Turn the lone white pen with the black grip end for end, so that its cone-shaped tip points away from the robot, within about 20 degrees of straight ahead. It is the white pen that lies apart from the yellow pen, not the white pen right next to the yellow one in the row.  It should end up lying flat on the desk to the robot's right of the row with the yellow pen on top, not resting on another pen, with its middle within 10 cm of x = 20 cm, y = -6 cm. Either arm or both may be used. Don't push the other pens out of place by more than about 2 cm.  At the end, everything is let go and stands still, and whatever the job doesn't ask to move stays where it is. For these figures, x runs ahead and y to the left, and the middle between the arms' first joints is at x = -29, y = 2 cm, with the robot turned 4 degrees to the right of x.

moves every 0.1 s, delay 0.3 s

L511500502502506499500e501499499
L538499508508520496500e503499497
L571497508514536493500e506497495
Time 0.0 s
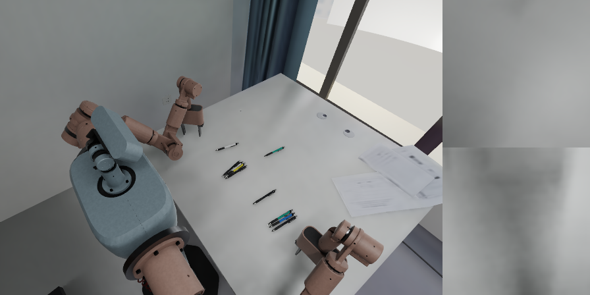C551 R582747310500600500562501422082e559714266 L461746474504600500598496481082e439713430

L593495498516545491500e508496492
L598494484516545491500e509495491
L585494476514538492500e508496492
L553497479508524495500e505498495
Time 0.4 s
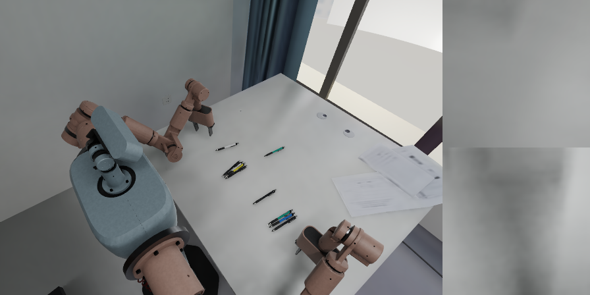C551 R582747310500600500562501422082e559714266 L488744476517598512578495437082e441712428

L520499490503509498500e502499498
L503500499
hold
hold
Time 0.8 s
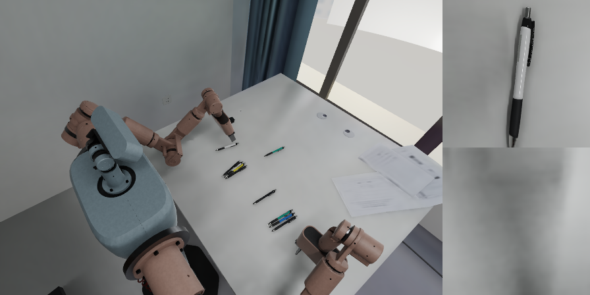C551 R582747310500600500562501422082e559714266 L512742468530594516549499413082e444710425

hold
L498507500499502503479
L496512498497503507479
L497509499497501505492
L498508499498501505475e494497522
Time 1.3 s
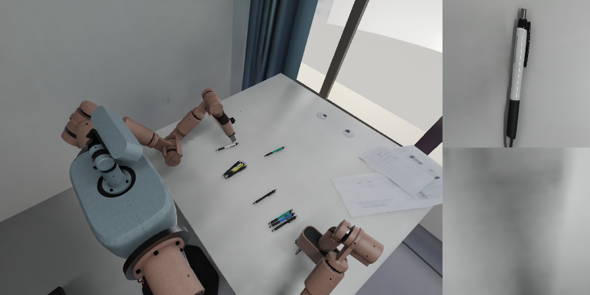C551 R582747310500600500562501422082e559714266 L512744468529595515547500412069e444710426

L496512498497502507476e493495528
L494510502499503505491
L496509501498502505489
L497512499497502507490
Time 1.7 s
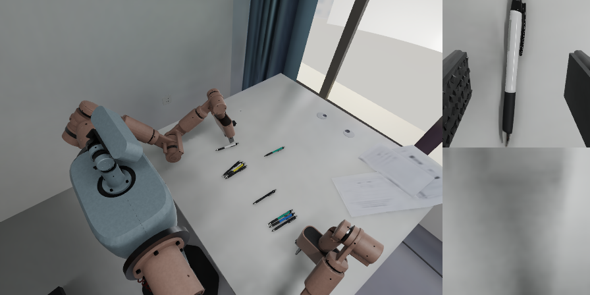C551 R582747310500600500562501422082e559714266 L511748466521597510545500411041e444708431

L498508500498501505500e498492518
L498508500498501505500e496491521
L496512501497503507500
L497509501498502505500
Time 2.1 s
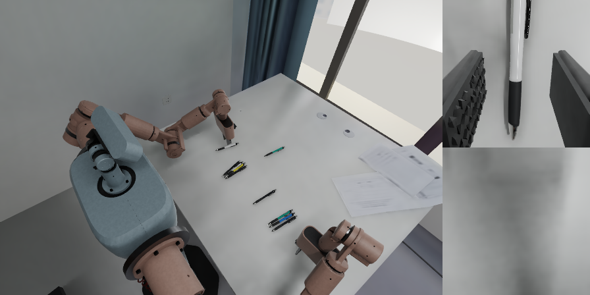C551 R582747310500600500562501422082e559714266 L510752466513599506543500410032e444705436

L498508500498502505500
L498511499497502506500
L499508500498501504500e502487513
L500509500e496495512
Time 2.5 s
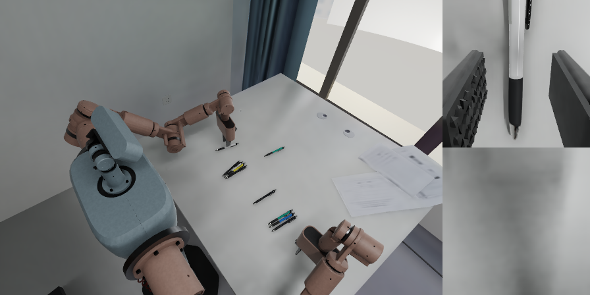C551 R582747310500600500562501422082e559714266 L508756466505600503541500409031e444701441

L498513502
L498510501
L499508501
L500509501
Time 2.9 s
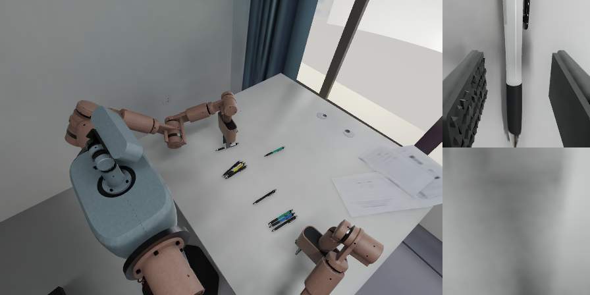C551 R582747310500600500562501422082e559714266 L508761465501600500539500408031e444698444

L500508500e496499508
L499506500e496498509
L498503502500501501475
L499501501500500501475
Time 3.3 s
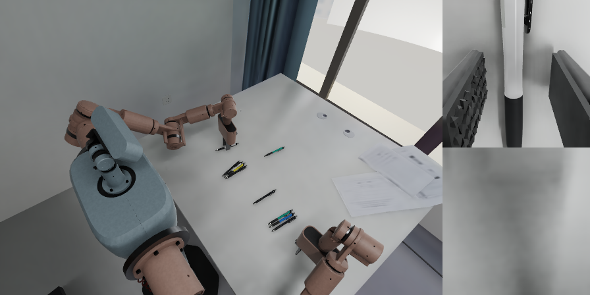C551 R582747310500600500562501422082e559714266 L508764465501600500539500408031e443699445

L500500500500500500493
hold
hold
hold
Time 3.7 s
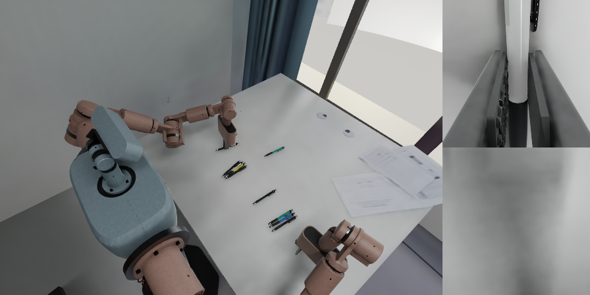C551 R582747310500600500562501422082e559714266 L508765466500600500539500408009e443698446

L500496500
L500491500
L500488500
L501486500
L501486501500507500500
L501485501500515500500e498490513
L500490500500510500500e497492512
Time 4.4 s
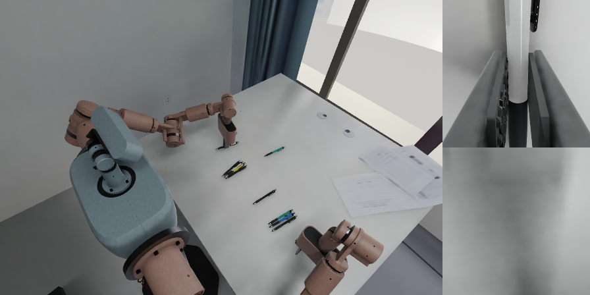C551 R582747310500600500562501422082e559714266 L508762466500600500539500408009e443697447

L499490502500510500500
L500488501500516500500
L500491501500511499500
L500490501500510499500
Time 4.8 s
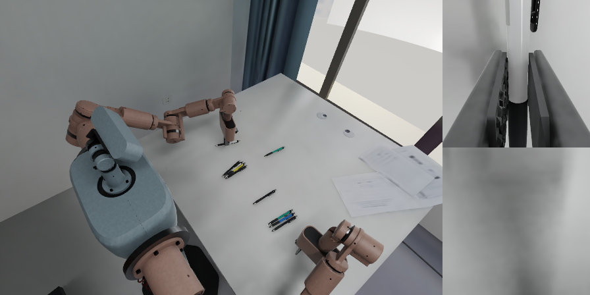C551 R582747310500600500562501422082e559714266 L508756465500600499521499402009e443694451

L500487501500516500500
L500491501501511500500
L500497501501526500500
L500500500500548500500
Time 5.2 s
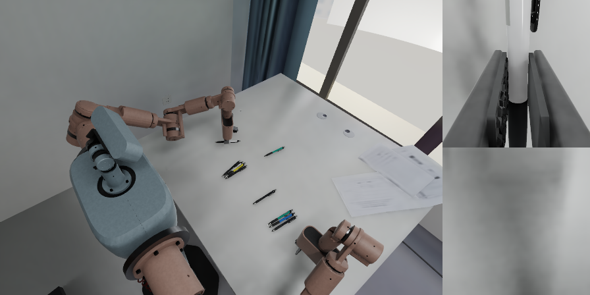C551 R582747310500600500562501422082e559714266 L508751465500600499499499400009e443691453

L500499501500552500500
L499499502500551500500
L499500502500527500500
L499500501500504500500
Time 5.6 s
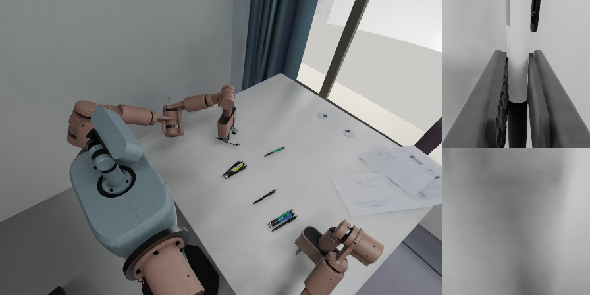C551 R582747310500600500562501422082e559714266 L508751465500600500442500419009e442688456

hold
hold
L501501498500502500500e501500499
L505501492500506500500e503500496
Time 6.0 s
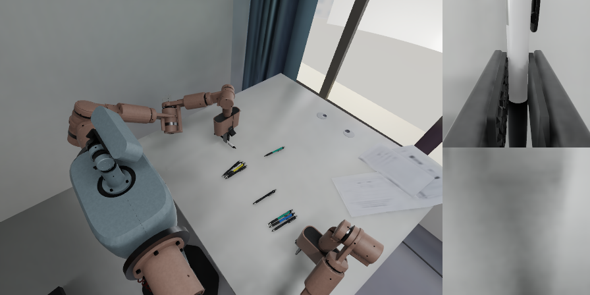C551 R582747310500600500562501422082e559714266 L508750466500600500424500435009e441687458

L509502484500512499500e506500493
L513504475499518499500e508500490
L515506468499522499500e511500487
L518505460499526498500e512500484
L518504456499529498500e513499482
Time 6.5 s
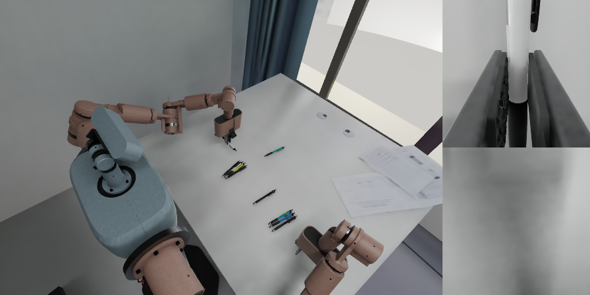C551 R582747310500600500562501422082e559714266 L510751461501600500416501446009e443687456

L519504452499531498500e514499480
L518504449499533498500e515499478
L517504447499533497500e514499478
L515503447499532497500e512499479
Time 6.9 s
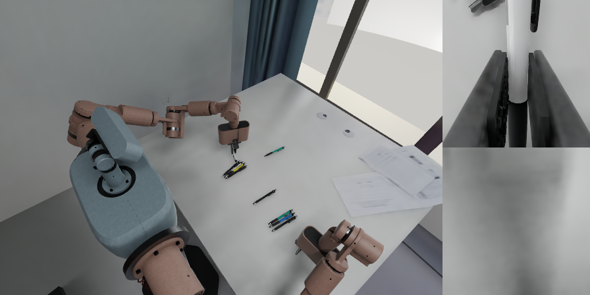C551 R582747310500600500562501422082e559714266 L519753442503600497400503491009e448686449

L513502449500531497500e512498479
L511501452500529497500e511498480
L509500456500527497500e509498481
L507500461500523497500e507499484
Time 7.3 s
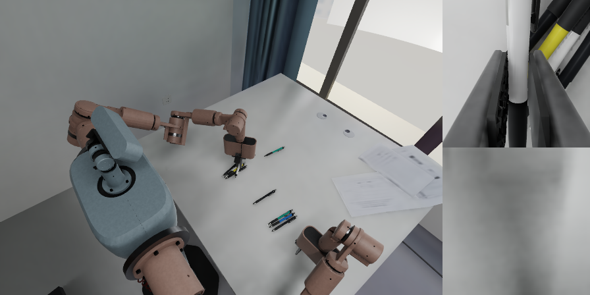C551 R582747310500600500562501422082e559714266 L525754421506600495409507540009e454685440

L505500468500519497500e505499487
L503499477499514498500e504499491
L502499486499508499500e503499494
L501500494e501499497
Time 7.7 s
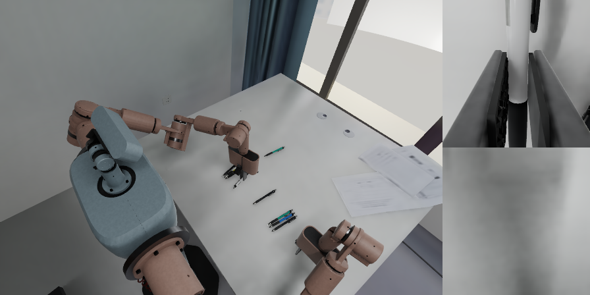C551 R582747310500600500562501422082e559714266 L528755405508599493429510570009e457685433

hold
hold
hold
hold
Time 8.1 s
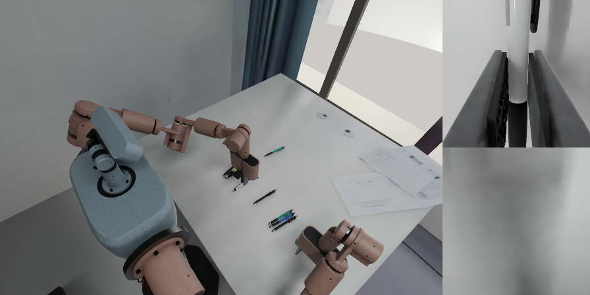C551 R582747310500600500562501422082e559714266 L529754401508599491434512574009e458685431

L500504500
L500508500
L499509500
L499507500e499510492
L500506500e499510491
L500506498
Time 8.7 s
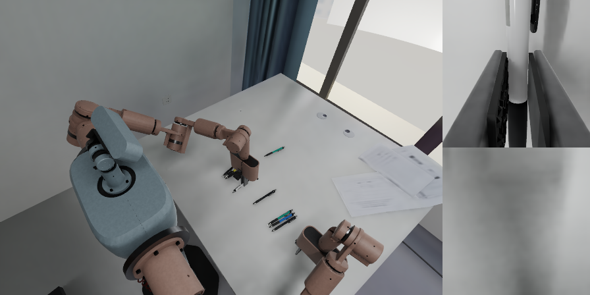C551 R582747310500600500562501422082e559714266 L529757400508599491435512575009e457686431

L500506499
L500505500
L500505500
L500504500
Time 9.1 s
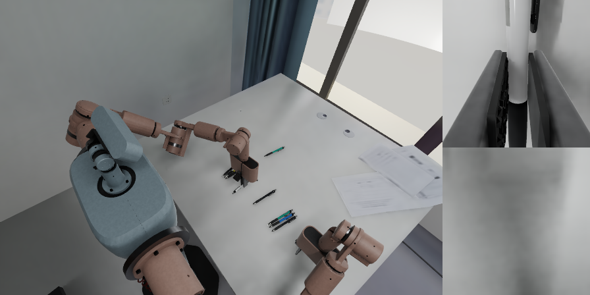C551 R582747310500600500562501422082e559714266 L529759401508599491434512575009e457689429

L500503500
L500503500
L500503500e500505495
L500503500e500505494
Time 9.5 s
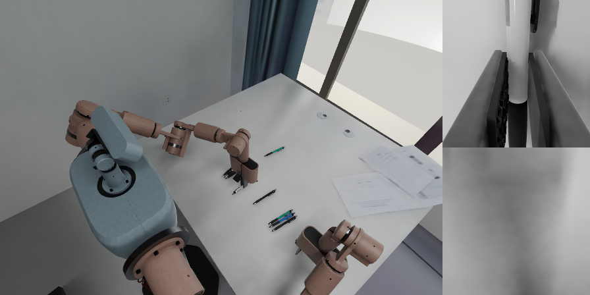C551 R582747310500600500562501422082e559714266 L529761401508599491434512574009e456690429

L500503499
L500503500
L500502500
L500502500
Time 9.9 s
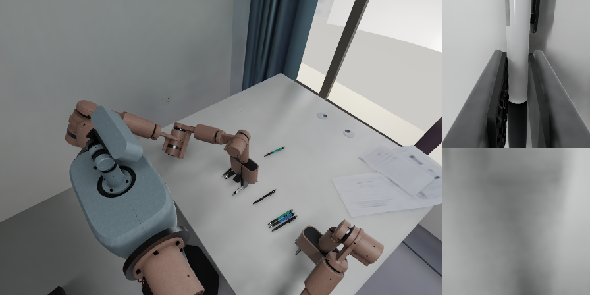C551 R582747310500600500562501422082e559714266 L529762401508599491435512575009e456691428

L500503500
L500502500
L500502500
L500502500
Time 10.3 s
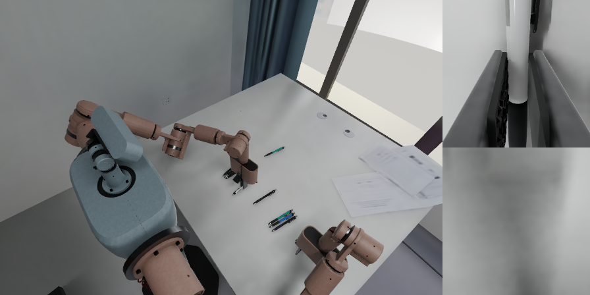C551 R582747310500600500562501422082e559714266 L529763401508599491434512574009e456691428

L500503500
L500503500
hold
hold
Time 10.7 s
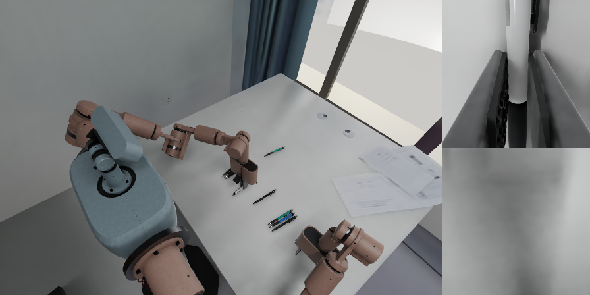C551 R582747310500600500562501422082e559714266 L529764401508599491434512574009e456692427

hold
hold
L500500500500500500516
L500500500501500500516
L500500500500500500506
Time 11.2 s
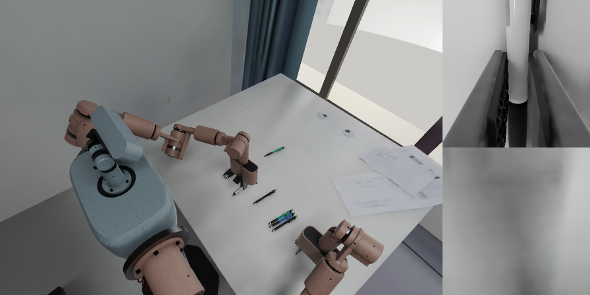C551 R582747310500600500562501422082e559714266 L529764401508599491434512574009e456692427

hold
hold
hold
L500494500
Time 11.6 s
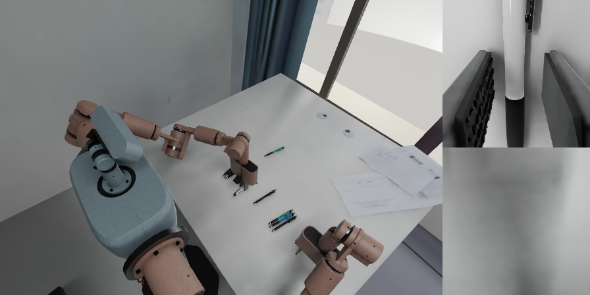C551 R582747310500600500562501422082e559714266 L529764401508599491435512575024e456692427

L500489501
L500487501
L500486500
L500487499500500500515
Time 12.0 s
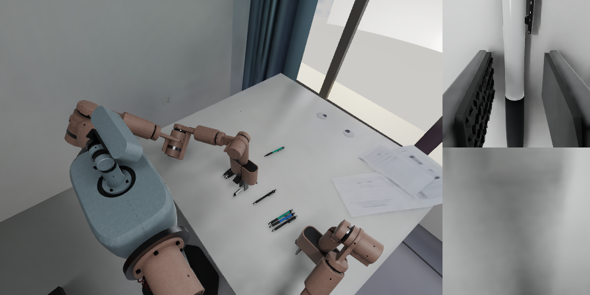C551 R582747310500600500562501422082e559714266 L529763401508599491435512575024e456691427

L499487498500500500515
L497488497500500500518
L496489496500500500514
L495490495500500500519
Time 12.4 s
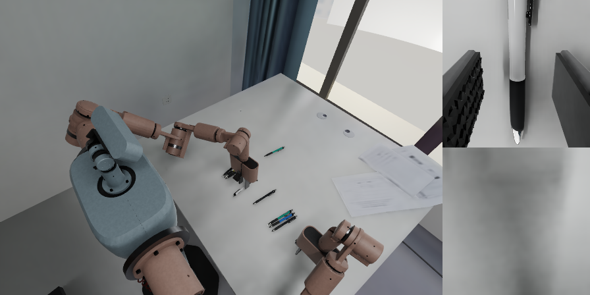C551 R582747310500600500562501422082e559714266 L528757401508599491434512575038e457690428

L494491494500500500515
L492492494500500500519
L492492493500500500515
L495496496
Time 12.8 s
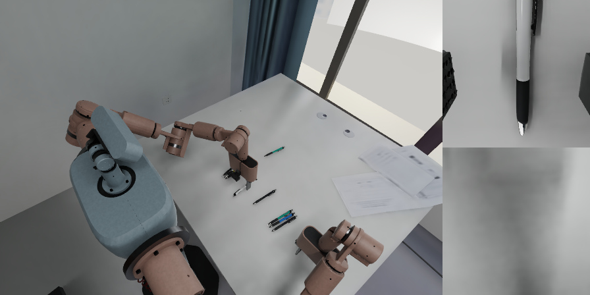C551 R582747310500600500562501422082e559714266 L527753398508599491434512574067e457689428

hold
hold
hold
hold
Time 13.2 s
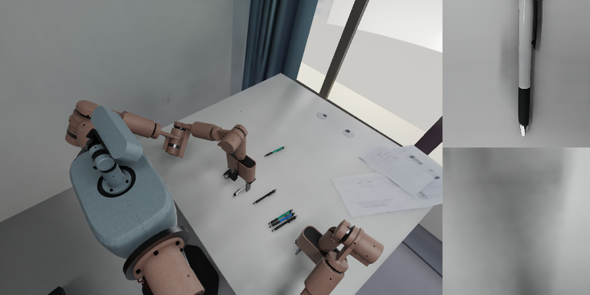C551 R582747310500600500562501422082e559714266 L525751397508599491434512574081e456690428

hold
hold
hold
hold
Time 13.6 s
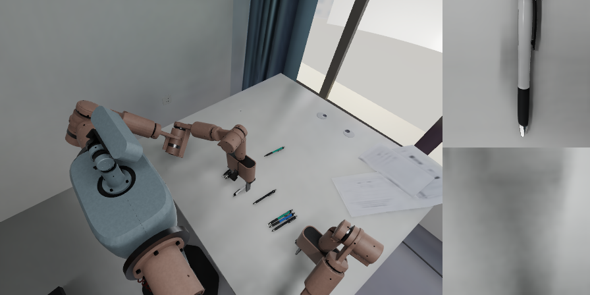C551 R582747310500600500562501422082e559714266 L525751397508599491434512574081e456690429

hold
hold
hold
hold
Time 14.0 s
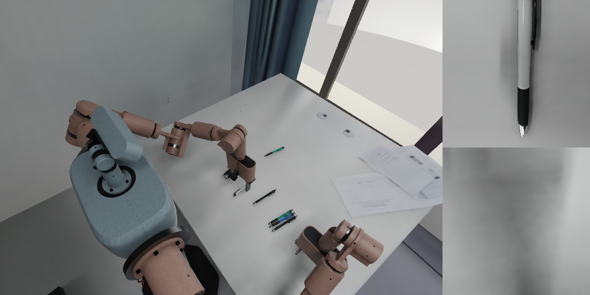C551 R582747310500600500562501422082e559714266 L524751397508599491434512574081e456690429

hold
hold
hold
hold
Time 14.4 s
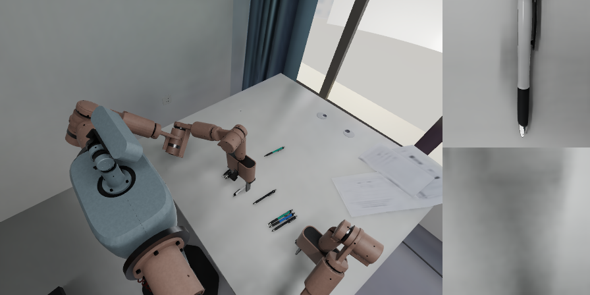C551 R582747310500600500562501422082e559714266 L524751397508599491434512574081e456690429

done
